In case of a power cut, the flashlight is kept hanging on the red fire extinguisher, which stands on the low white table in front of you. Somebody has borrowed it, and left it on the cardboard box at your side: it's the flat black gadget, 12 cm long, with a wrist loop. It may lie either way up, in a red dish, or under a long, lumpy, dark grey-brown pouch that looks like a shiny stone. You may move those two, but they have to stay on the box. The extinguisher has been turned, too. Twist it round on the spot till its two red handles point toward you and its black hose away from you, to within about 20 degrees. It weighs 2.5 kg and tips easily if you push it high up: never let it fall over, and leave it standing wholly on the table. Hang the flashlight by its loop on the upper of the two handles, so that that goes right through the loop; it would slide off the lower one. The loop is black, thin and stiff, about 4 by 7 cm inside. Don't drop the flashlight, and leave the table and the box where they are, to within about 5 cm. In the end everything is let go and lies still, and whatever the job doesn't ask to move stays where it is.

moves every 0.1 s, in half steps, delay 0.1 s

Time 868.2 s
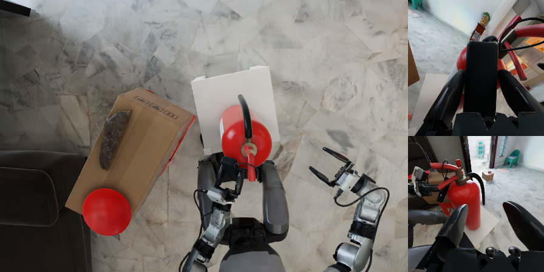C603 R569730185420531551553497585060e591703121 L509748172522519596584447491063e478728089

hold
hold
hold
hold
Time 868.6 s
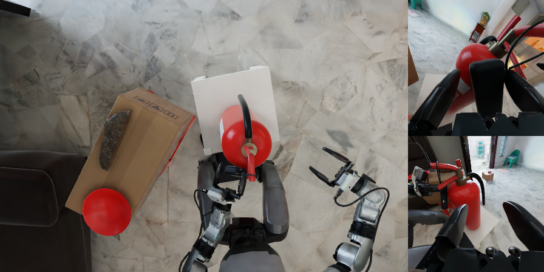C603 R569730185420531551553497585060e591703121 L510748172523519596584446491074e477728089

L486488484498498496500
L477474469498498494500
L473460459
L473454461502502496500
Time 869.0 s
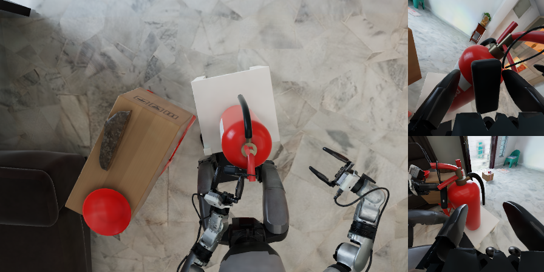C603 R569730185420531551553497585060e591703121 L507746168521520596583445493074e475727086

L485466476
L494480492
L500494500
hold
